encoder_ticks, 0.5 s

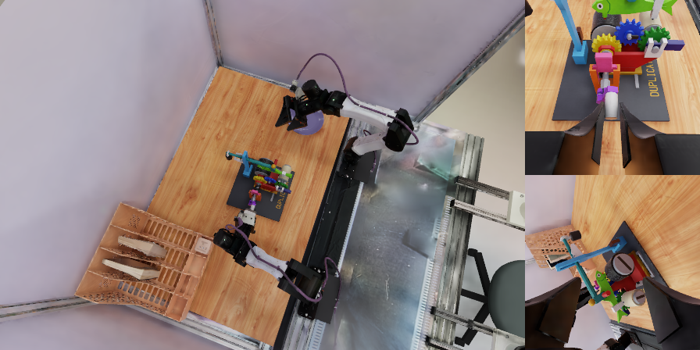R joints -13 66 51 -26 -28 58, 327 -271 197, 75 31 -59, -48 -37 -80, 83. L joints -9 101 57 -5 73 49, 336 93 119, 3 -98 -22, -100 -3 0, 15. Camera 214 303 1349, 10 -28 -95, -94 -34 0
1905,2803,2633,1749,1728,2713,83,1941,3199,2696,1989,2883,2606,15

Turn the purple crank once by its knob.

1905,2803,2633,1749,1728,2713,84,1916,3238,2575,2182,2860,2555,0
